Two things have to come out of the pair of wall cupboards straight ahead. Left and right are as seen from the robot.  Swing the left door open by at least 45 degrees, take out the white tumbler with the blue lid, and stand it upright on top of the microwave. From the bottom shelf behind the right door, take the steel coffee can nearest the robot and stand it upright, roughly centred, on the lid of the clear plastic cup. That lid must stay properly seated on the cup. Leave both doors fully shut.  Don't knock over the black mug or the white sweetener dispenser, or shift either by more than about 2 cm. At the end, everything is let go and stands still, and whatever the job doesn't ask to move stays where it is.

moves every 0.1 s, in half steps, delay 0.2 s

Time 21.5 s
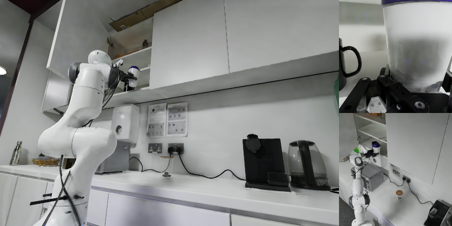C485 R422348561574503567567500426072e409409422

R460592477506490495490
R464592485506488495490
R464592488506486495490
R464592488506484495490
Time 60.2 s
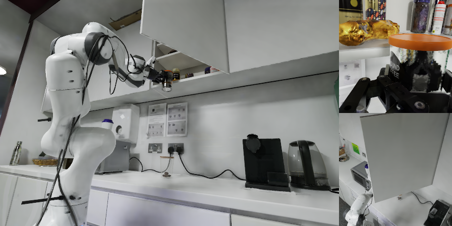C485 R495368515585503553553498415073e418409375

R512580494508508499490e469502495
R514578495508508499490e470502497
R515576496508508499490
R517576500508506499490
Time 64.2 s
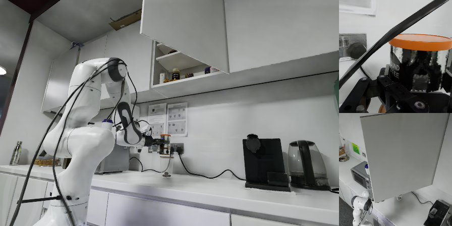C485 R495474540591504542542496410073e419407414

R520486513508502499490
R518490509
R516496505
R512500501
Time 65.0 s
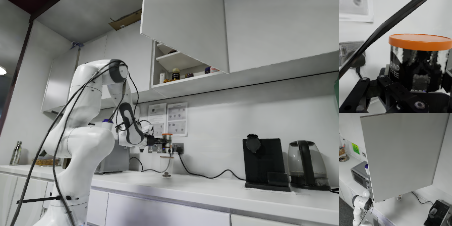C485 R498472542591500541541500409073e420408417

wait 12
R500506500
R502510504
R502516507
R504514508
R504520511
R504524511
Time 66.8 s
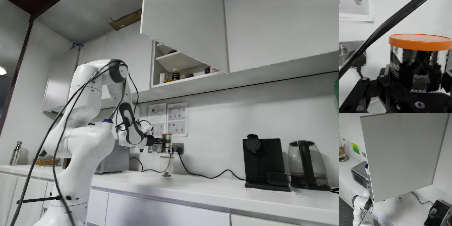C485 R498472542591501542542500409073e420408417

R506526512
R506526512
R504526511
R504524511
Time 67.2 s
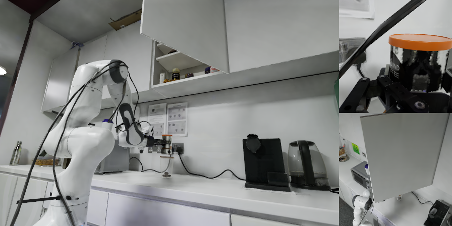C485 R498474542591501542542500409073e420408417

R504524511
R504524511
R504520511
R504522508
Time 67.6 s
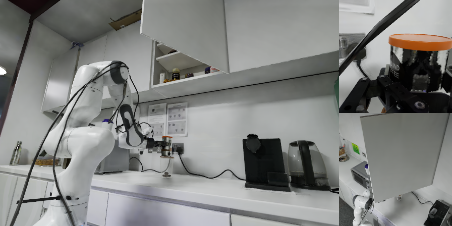C485 R498477542591502542542500409073e421408419

R504528508
R504530508
R504530508
R504530508
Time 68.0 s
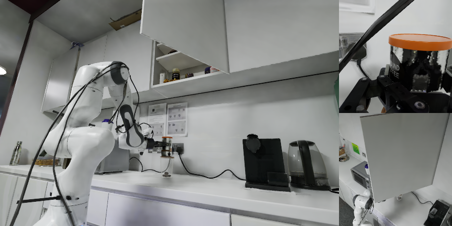C485 R498477542591502542542500409073e421409419

R504530508
R504530508
R500500500
hold
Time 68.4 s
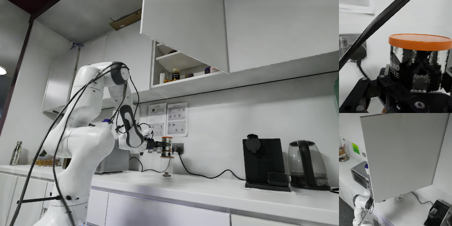C485 R498477542591500542542500409073e421409420

hold
hold
R500500500500500500515
R500500500500500500515
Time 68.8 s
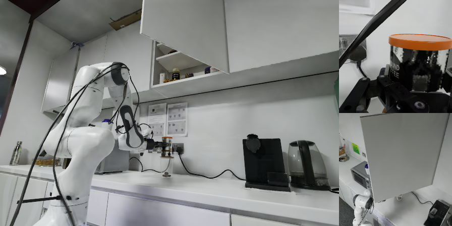C485 R498477542591499542542500409073e421409420

R500500500500500500515
R500500500500500500509
hold
hold
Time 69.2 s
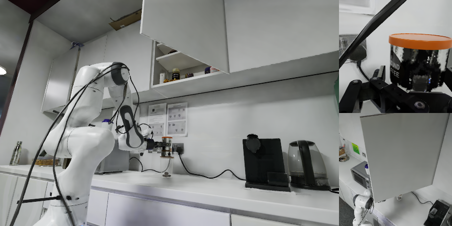C485 R498478542591500542542500409088e421409420

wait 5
R477496488
R452492477
R427488464
R413480450
R421476446
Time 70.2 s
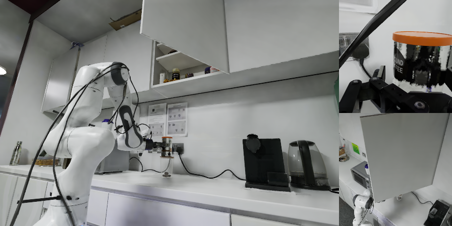C485 R494478543590500543543500410088e420409419

R435470439500506497500
R449466435499508494500
R490440413500518487500
R524416393501526478500
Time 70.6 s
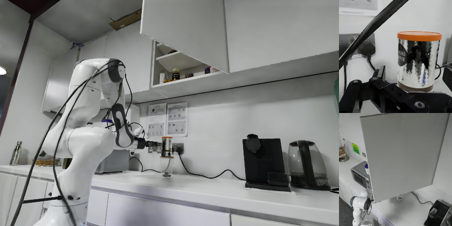C485 R482477538590500543543502410088e417407413

R555400379502532474500
R569394374503536472500
R577396370502538474500
R577396370500540473500
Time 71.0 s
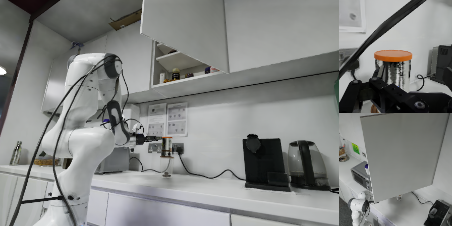C485 R485466526594490533533501406088e415406406

R574396370497540473500
R570396373495540474500
R565394372490540473500
R563392372489540472500
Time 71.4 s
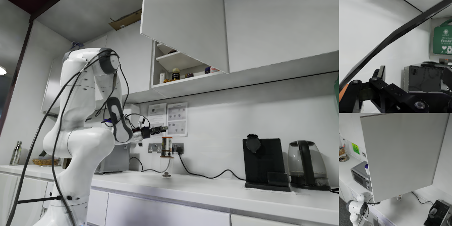C485 R497451509596476514514500401088e414406399

R560390373487540470500
R558390371484542471500
R557390373484542471500
R557390373484542471500
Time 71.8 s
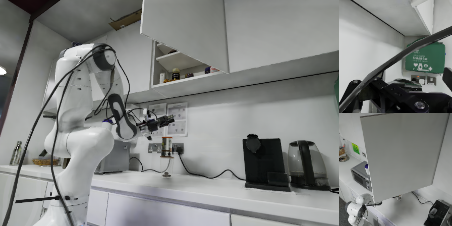C485 R508437491593464495493496400088e413406393

R556390375484542471500
R556390375484542471500
R555390376483544472500
R553388378485544474500
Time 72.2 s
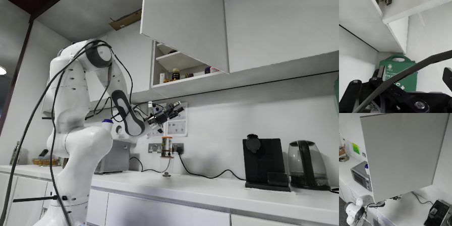C485 R517422472584451478471493404088e412406390

R554386381486544472500
R554384383486544472500
R555386386486544472500
R556388387486546472500
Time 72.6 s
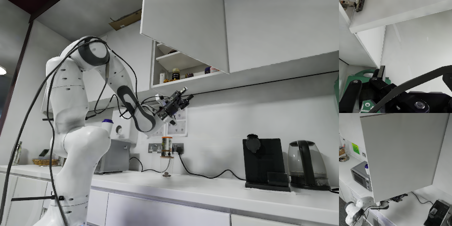C485 R526407453570438465451493413088e411406388

R556388395486546472500
R558386401486546472500
R545382433487536478500
R530378463490528483500
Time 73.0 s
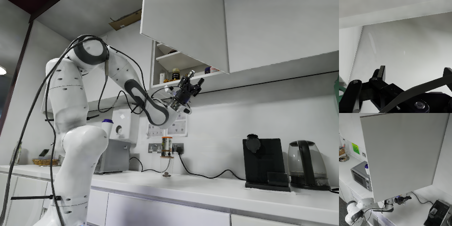C485 R534394436555429456435496424088e412406389

R507378500493518490500
R494378525494510495500
R479408549494502498500
R462438564494496501500
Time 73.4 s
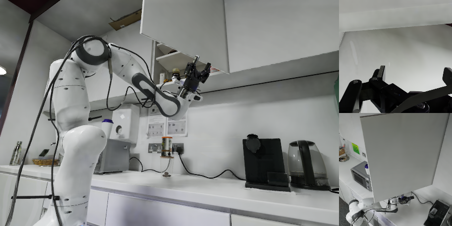C485 R538376427541423452425501434088e414406392

R450466575494486501500
R443482580496478502500e466504485
R439484579494474501500e463504480
R430484595496468499500
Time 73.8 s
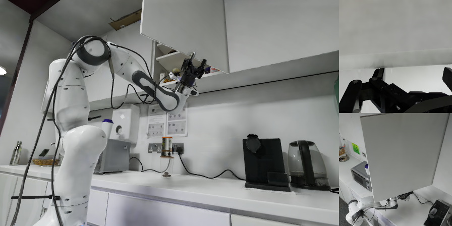C485 R535368434542422453427501432088e413406391

R426482600497466498500
R428484594500468497500
R444484565501476496500
R461490549501480498500
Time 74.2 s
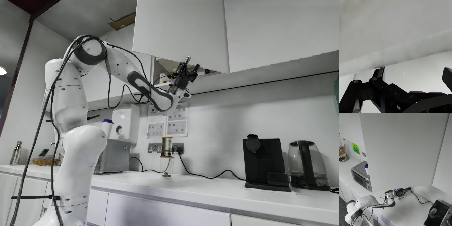C485 R528368447549422461436499423088e410406390

R478496536502484501500
R485500531502486501500
R487500528502488501500
R488500523502490501500
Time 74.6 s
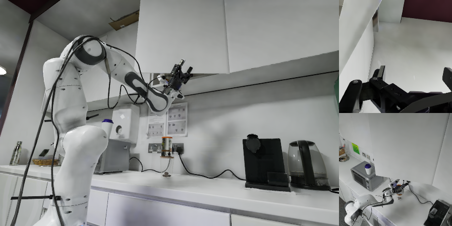C485 R522366456551421466445500417088e409407389

R490500520502492501500
R492500517502492501500
R494500518502492501500
R494498518502492501500
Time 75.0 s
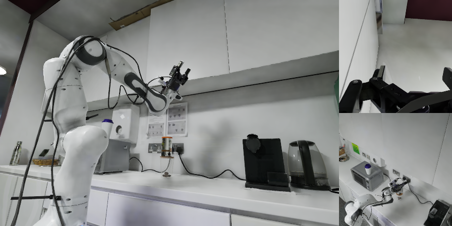C485 R520366460553421469449500414088e408407389

R495498516502494501500
R497498510
R499498504
hold
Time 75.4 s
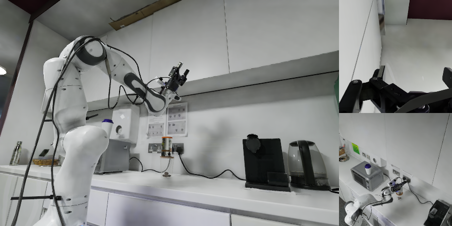C485 R519366463554421470451500413088e408407389

hold
hold
hold
hold
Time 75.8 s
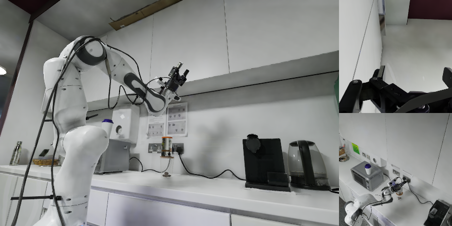C485 R519366463554421471452500412088e408407389

hold
hold
hold
hold
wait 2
